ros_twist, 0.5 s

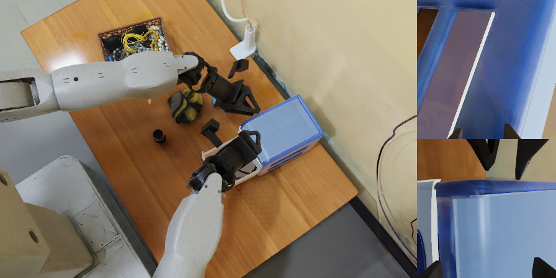R 605 -85 174, 76 24 -60, 64 -12 76, 56. L 670 -18 151, 45 -73 -51, 27 -43 86, 25. Camera 376 -255 1089, 15 25 -96, 82 -58 -2

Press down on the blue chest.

right_twist: {linear: {x: 0.004, y: -0.002, z: -0.007}, angular: {x: -0.02, y: 0.00, z: 0.00}}
right_gripper: {position: 0.058}
left_twist: {linear: {x: 0.000, y: -0.009, z: -0.013}, angular: {x: 0.00, y: 0.00, z: 0.01}}
left_gripper: {position: 0.026}
